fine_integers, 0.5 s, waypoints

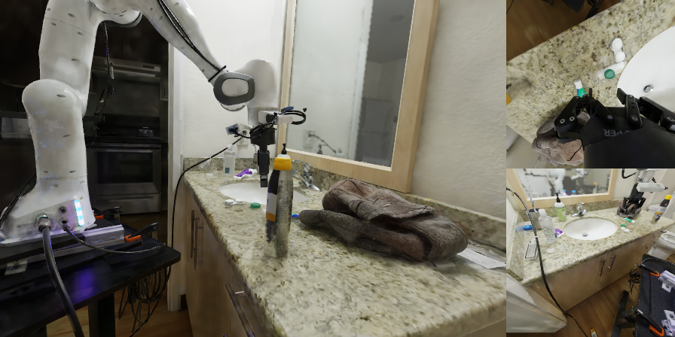R 375 -418 86, 4 -6 -100, 82 57 0, 62. Camera -241 -822 242, 80 58 -15, 59 -80 5
37538,-41834,8612,14193,27292,-507,6203

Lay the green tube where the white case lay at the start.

36101,-50035,6616,10737,29564,-27,6280
